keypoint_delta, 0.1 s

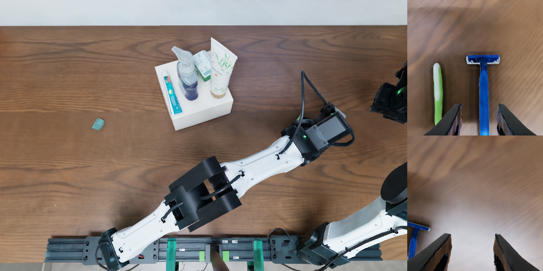R 487 656 296, 8 98 16, 88 0 -48, 31. L 321 719 258, 45 76 47, 71 2 -70, 29. Camera 788, 0 95 32, 100 0 0

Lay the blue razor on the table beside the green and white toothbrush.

R500500500496499502504499498 L497468494509492503502492508
